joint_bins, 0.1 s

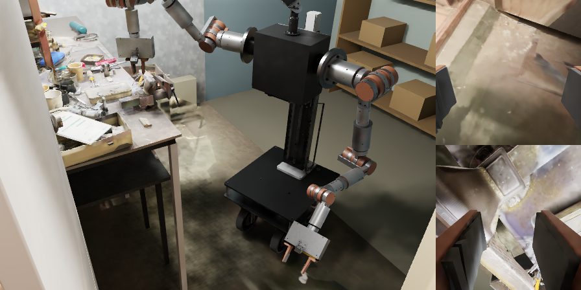R joints -120 -62 128 -66 143 99 -6, 643 -383 155, 1 1 -100, 60 -80 -1, 31. L joints -80 -90 92 -100 14 45 -21, 657 460 -386, 73 1 -68, 1 -100 0, 72. Torso joints 438. Base. Head -40 35. Camera 1557 871 788, -62 -55 -56, -66 75 0

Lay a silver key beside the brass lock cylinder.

133 135 120 125 126 133 136 111 128 128 128 128 128 128 128 254 128 128 128 128 128 128
